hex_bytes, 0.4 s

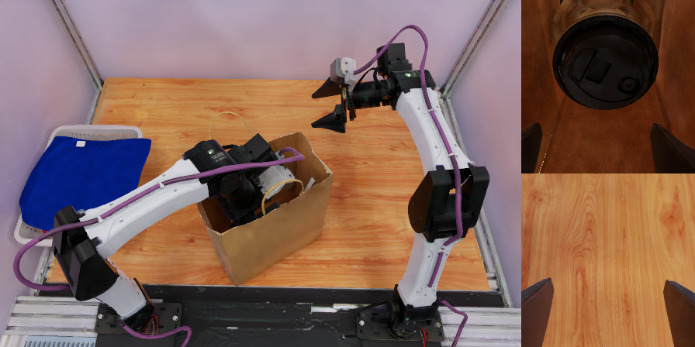R 131 693 592, -94 31 11, 5 -22 97, 74. L -44 775 346, 26 96 12, 51 -3 -86, 70. Camera 959, 0 86 51, 100 0 0

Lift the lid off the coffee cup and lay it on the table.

65A89F98A8297947ED1E28008008048007FD8002DE
